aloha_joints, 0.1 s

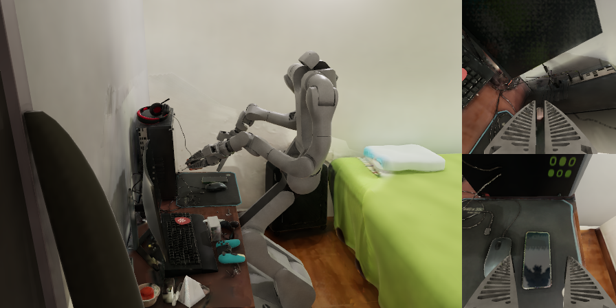R joints -111 -19 27 -124 -1 -73 31, 369 -471 109, 49 -6 -87, -4 -100 4, 99. L joints 83 16 46 -115 -80 -8 49, 544 -107 266, 79 -37 -49, 25 -54 81, 13. Camera 549 1780 1007, -11 -93 -34, -99 11 0
[1.443, 0.279, 0.802, -2.007, -1.401, -0.142, 0.858, 0.11, -1.931, -0.339, 0.472, -2.160, -0.021, -1.270, 0.541, 0.83]

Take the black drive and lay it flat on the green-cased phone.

[1.439, 0.275, 0.801, -2.007, -1.398, -0.144, 0.858, 0.00, -1.931, -0.339, 0.472, -2.160, -0.021, -1.270, 0.541, 0.83]
